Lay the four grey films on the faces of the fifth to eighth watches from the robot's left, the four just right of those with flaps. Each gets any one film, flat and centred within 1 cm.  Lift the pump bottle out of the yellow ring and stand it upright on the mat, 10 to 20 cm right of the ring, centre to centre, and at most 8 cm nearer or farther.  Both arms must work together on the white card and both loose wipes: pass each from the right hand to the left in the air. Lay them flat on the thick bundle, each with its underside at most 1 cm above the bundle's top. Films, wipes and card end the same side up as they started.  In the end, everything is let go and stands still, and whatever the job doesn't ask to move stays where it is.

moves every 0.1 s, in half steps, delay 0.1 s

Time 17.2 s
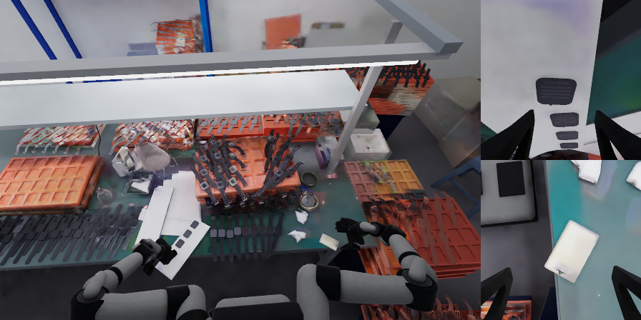C551 R610772352451587502503500600089e614678283 L415790345521592533421495561054e399682274

Le506482523
hold
hold
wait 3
L502504494498506500500
L505508490496508500500
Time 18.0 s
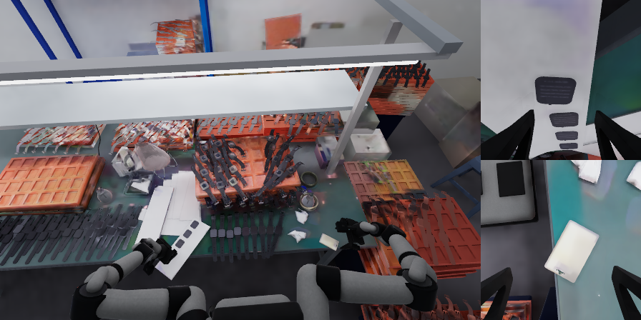C551 R610772352451587502503500600089e614678283 L415790345521592533421496561054e400680277

L505510486496508500500
L505506488496506500500e509484521
L503506490e510482525
L499508490
L499514488496502500500
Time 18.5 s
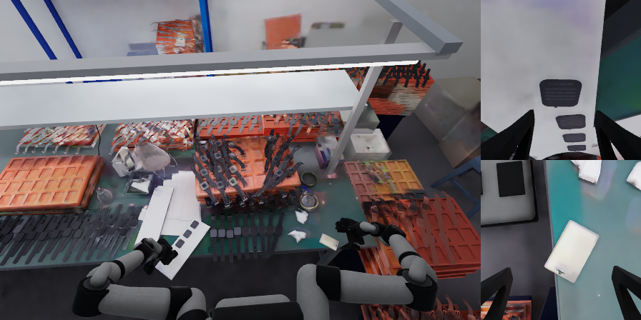C551 R610772352451587502503500600089e614678283 L416791344522592531425496566054e401678280

L501514488
L501510492e507494517
L502502496e507488517
L498500496
L498502496
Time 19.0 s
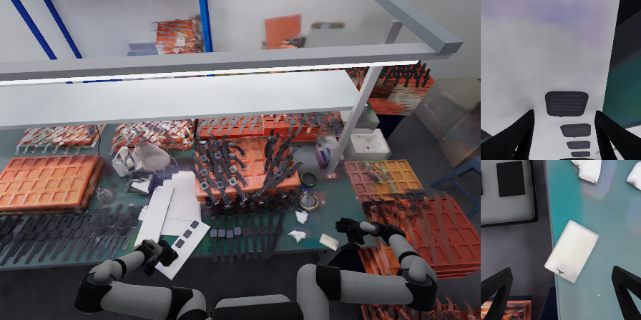C551 R610772352451587502503500600089e614678283 L416793343523593530425497567054e402678282

hold
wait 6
L500500498498502500489
L500502498498502500489
L500504500500500500494
L500504500
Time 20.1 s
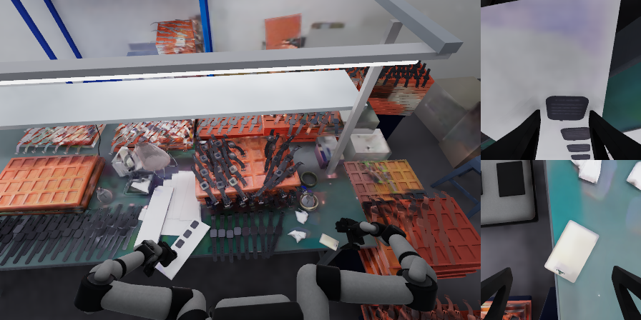C551 R610772352451587502503500600089e614678283 L416794342523593529425498566043e402678282

L502504502e509492517
L502506502e509492521
L500500500
L500500500
hold
